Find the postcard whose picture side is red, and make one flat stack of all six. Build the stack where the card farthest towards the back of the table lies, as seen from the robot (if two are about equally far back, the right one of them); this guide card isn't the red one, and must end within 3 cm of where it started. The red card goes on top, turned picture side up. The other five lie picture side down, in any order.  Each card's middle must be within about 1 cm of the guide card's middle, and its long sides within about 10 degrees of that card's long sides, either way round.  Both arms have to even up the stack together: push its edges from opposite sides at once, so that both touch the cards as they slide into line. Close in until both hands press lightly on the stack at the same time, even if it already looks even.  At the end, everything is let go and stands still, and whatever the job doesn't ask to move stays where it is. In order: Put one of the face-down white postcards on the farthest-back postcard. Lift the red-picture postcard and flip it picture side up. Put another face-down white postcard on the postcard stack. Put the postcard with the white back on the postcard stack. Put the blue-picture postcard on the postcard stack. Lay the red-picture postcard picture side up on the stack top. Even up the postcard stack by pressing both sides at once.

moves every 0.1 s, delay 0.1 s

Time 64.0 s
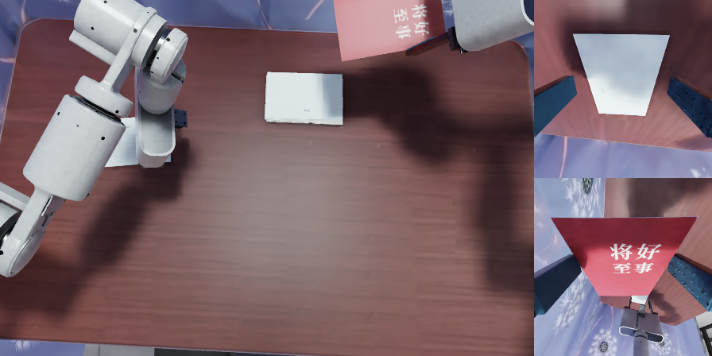C577 R548637337466592518514524404090e586606272 L445690311466594502508505400093e429624259

hold
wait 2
L499504501500498501500
L497508501499497501500
L498510500
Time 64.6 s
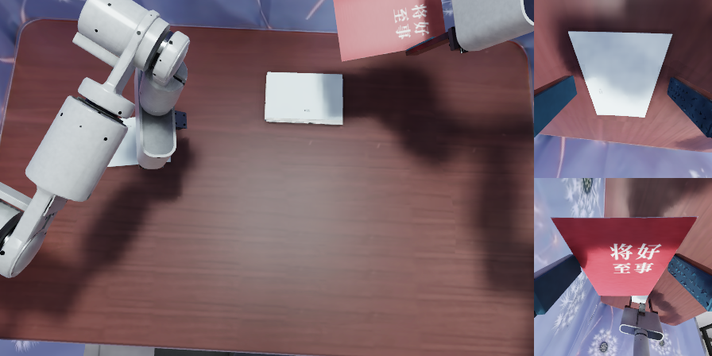C577 R548637337466592518514524404090e586606272 L444692311465594501509505401093e429624259

L500510500
L500509500
L500507500
L500504502
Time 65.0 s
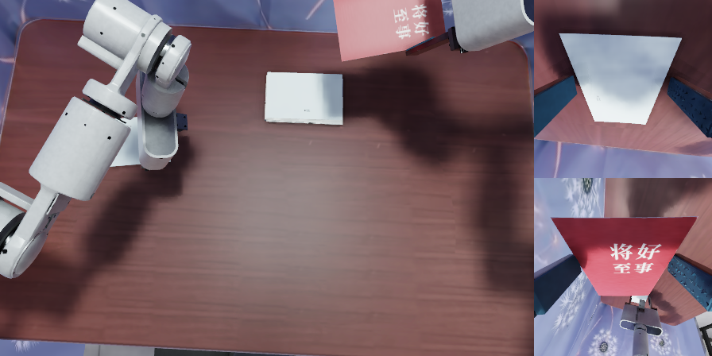C577 R548637337466592518514524404090e586606272 L444695311465594500510504401093e429624259

L500501504
L499500505
L500500505
L500501505499500500500
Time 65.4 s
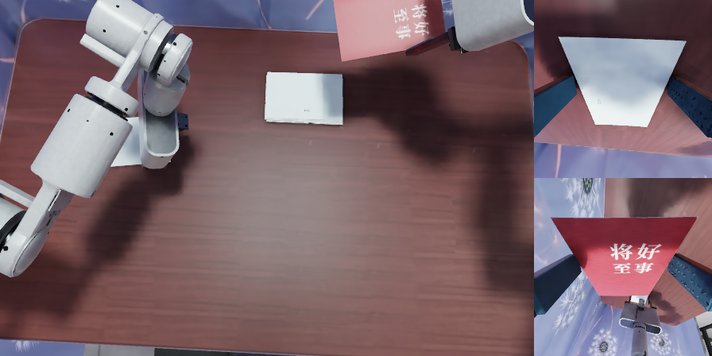C577 R548637337466592518514524404090e586606272 L444696312465594500510503401094e430622260

L500501504e502485506
L500501503499500500500
L499501502498500500500
L500501502
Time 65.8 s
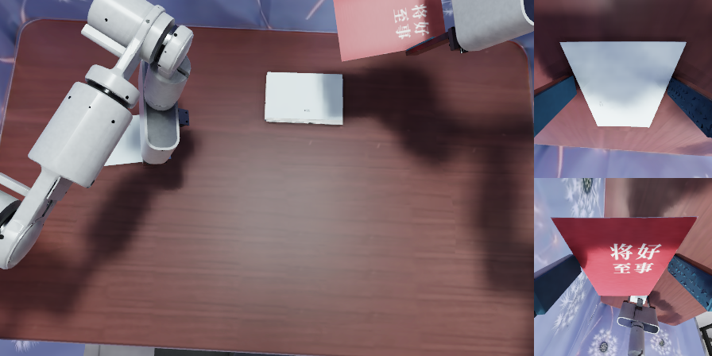C577 R548637337466592518514524404090e586606272 L444697313465594498510501401094e431617261

L500501502498500499500
L500501501499500500491
L500500502500500500491
L499500500500500500495
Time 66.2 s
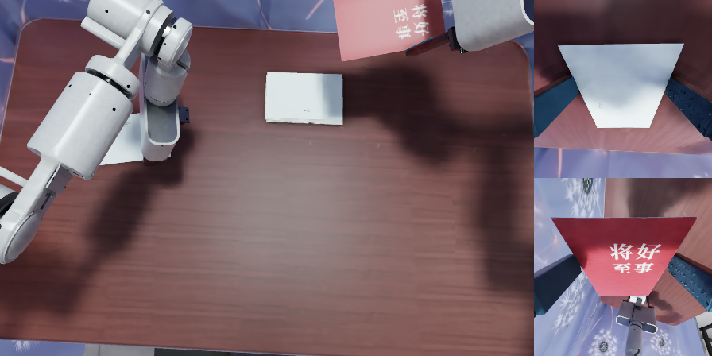C577 R548637337466592518514524404090e586606272 L444697314466594496511500401090e433613263

L499500500500500500495
L499501500500500500495
L500500500500500500505
hold
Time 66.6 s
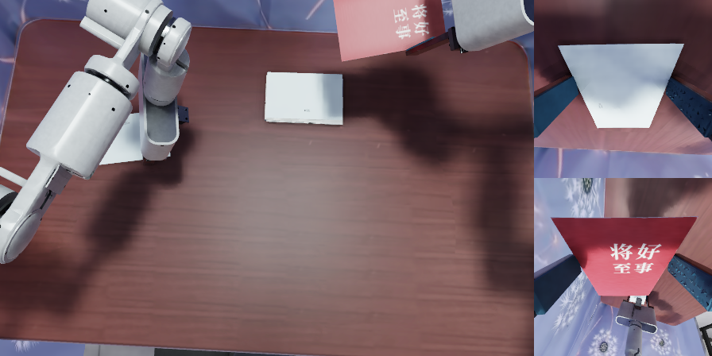C577 R548637337466592518514524404090e586606272 L444697314466594496511500401090e433613263

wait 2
L502496500500502500500
L503492501500505500500
L509489503499515500500
L516487505498523500500
L523488507497532500500
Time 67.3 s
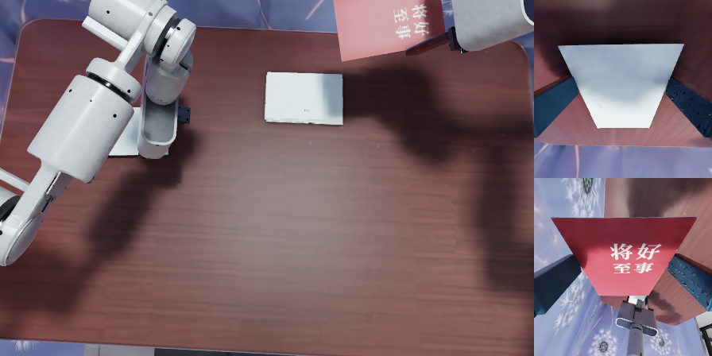C577 R548637337466592518514524404090e586606272 L445694315464593500499499400090e432615262

L527489508497540501500
L530491509497543502500
L530493509497544502500
L531493509498543502500
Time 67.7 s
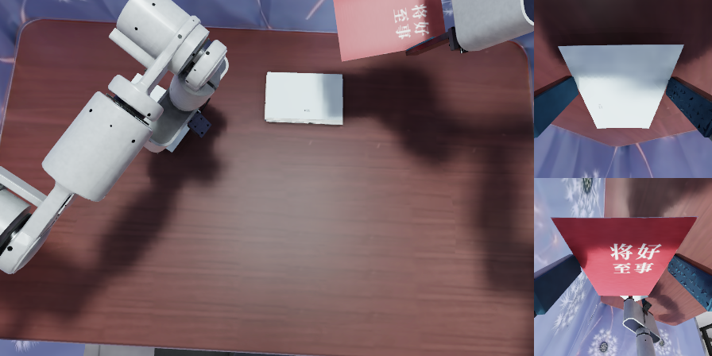C577 R548637337466592518514524404090e586606272 L458689319468593517439493421090e434617260

L531495508498543502500
L531496509498544503500
L531497509499544503500
L531497509500543503500e493508499
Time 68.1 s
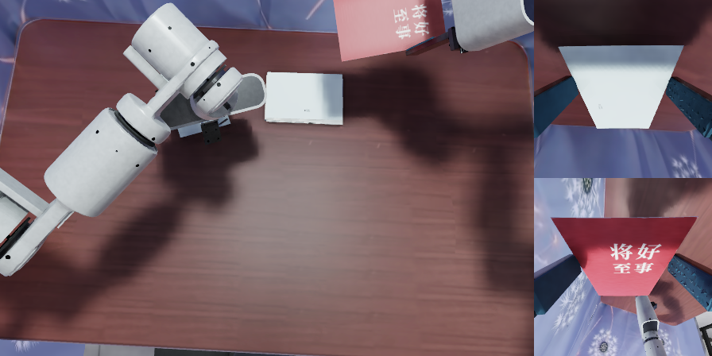C577 R548637337466592518514524404090e586606272 L471687323480593531404487477090e431620260

L530497508500543504500e493507500
L530499508501543503500
L531499509501544503500
L530500508502543503500
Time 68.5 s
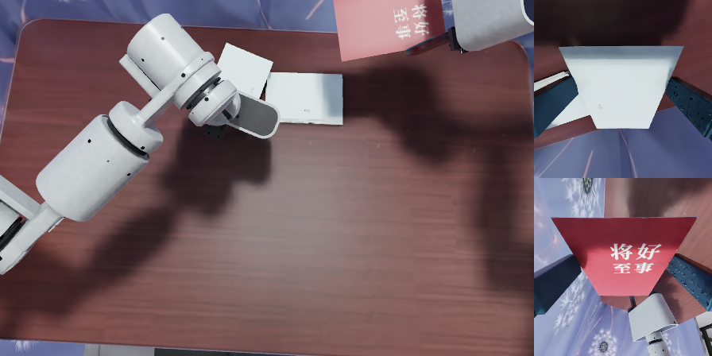C577 R548637337466592518514524404090e586606272 L485686326499592539411482542090e428622260

L531499508502543502500
L530501508502543502500
L530502509503542501500e505494501
L528503508503538500500e511492500
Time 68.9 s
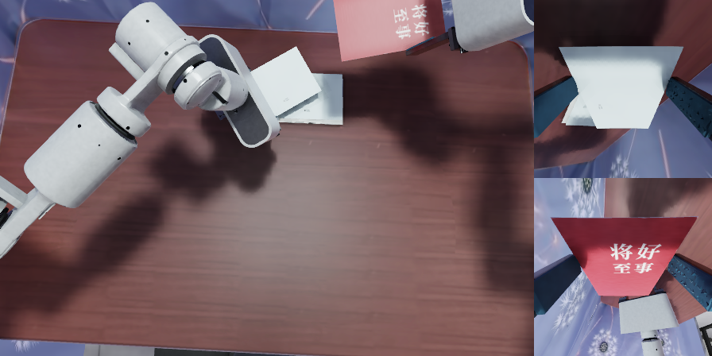C577 R548637337466592518514524404090e586606272 L498686330520591535457476587090e426619262

L526505506502533500500
L519505504502525500500
L514505503501517499500
L508506501500510500500
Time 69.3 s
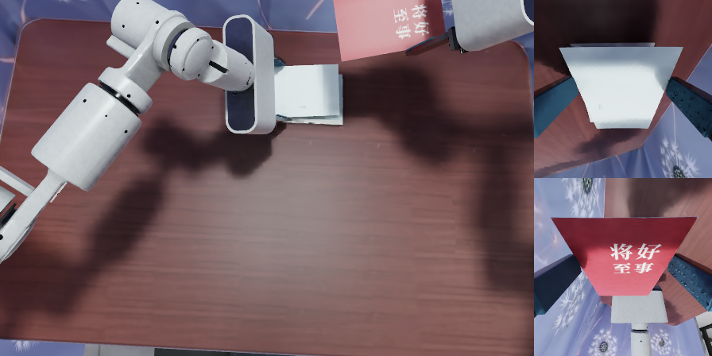C577 R548637337466592518514524404090e586606272 L506688332533591527497473596090e431614262

L506504500500504500500
L503502501e504502498
Le500505499
hold
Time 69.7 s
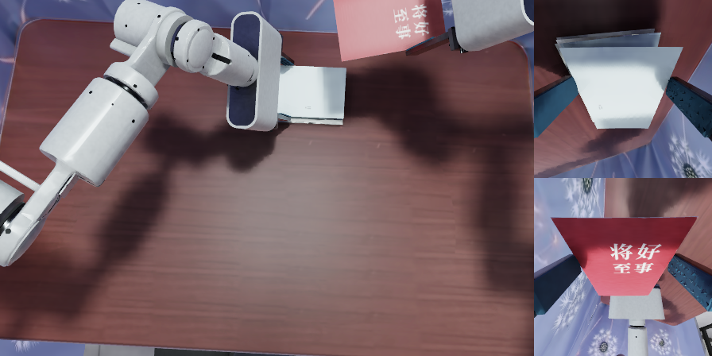C577 R548637337466592518514524404090e586606272 L509690333536590524506472596090e436610262

hold
hold
hold
L500500500500501500514
hold
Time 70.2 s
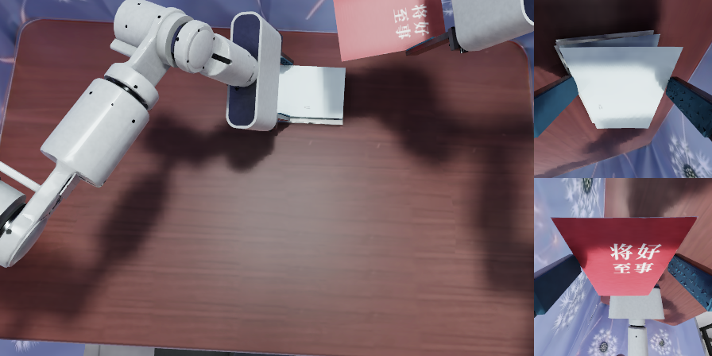C577 R548637337466592518514524404090e586606272 L508690333535590524506472596091e436611262

Le497505500
Le497505500
hold
hold
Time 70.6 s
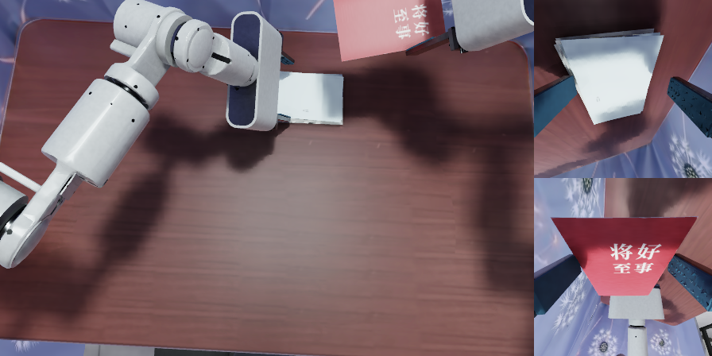C577 R548637337466592518514524404090e586606272 L509690333536590524506472596093e436611261

L499495500501501500500
L498491500502502501500
L491489500506509506500
L486487501509515510500
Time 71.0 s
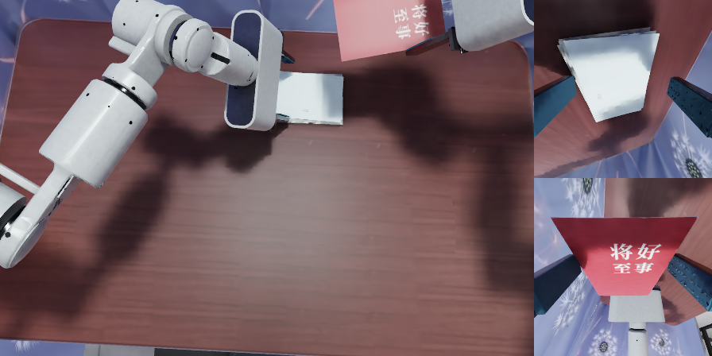C577 R548637337466592518514524404090e586606272 L508688333536590524509471595093e435612262

R497505500 L479491502513522514500
R495510499 L474493503516528518500
R489521497498500501500 L471497502516530521500
R484530496497501502500 L471499503515531522500
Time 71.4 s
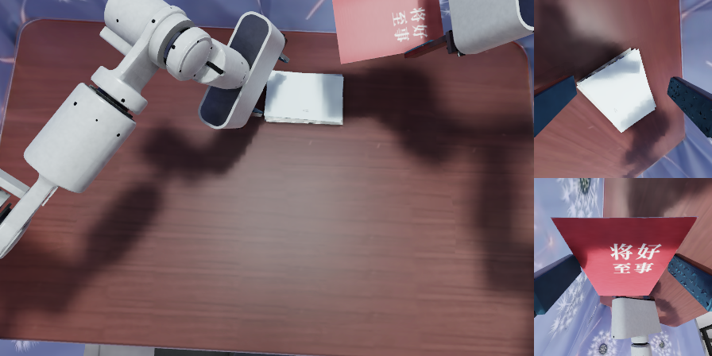C577 R547640337466592518514524404090e585609271 L500684333525591532551460576093e428616263

R478542494495503503500 L470501503514531523500
R474551493493504504500 L470502503514531524500
R472556492492505506500 L471504503513530524500e484511500
R472557492491505507500 L472505503512528523500e484512498
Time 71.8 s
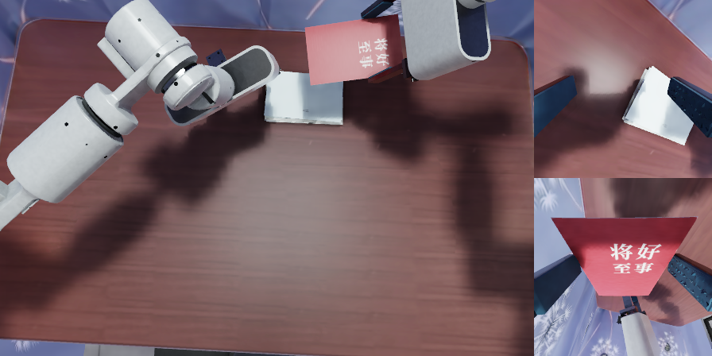C577 R538658335462592513508517402090e581617268 L487685333511590543591473533093e420618264

R474556492491505507500e484517489 L477508503509523519500
R476554493491506507500e486513491 L481508503506518516500
R480546494493505506500 L488506502504511510500
R486536496495504504500 L494505502503506505500e498511495
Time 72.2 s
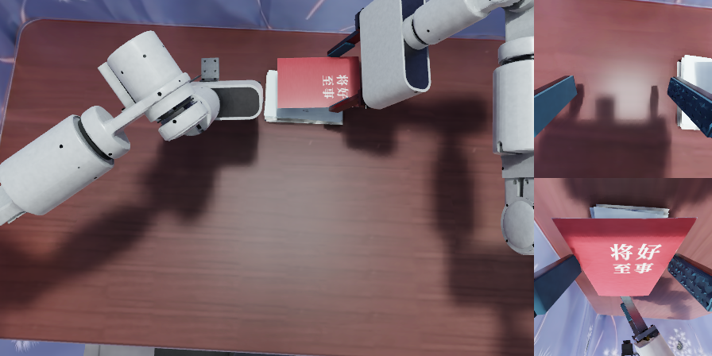C577 R528679332455589505500506400090e576624264 L479688334502586551600496502093e415621264

R492525498497503503500 L498503501501503502500e501512494
R495518499
R498512500
R499507500 L500498502
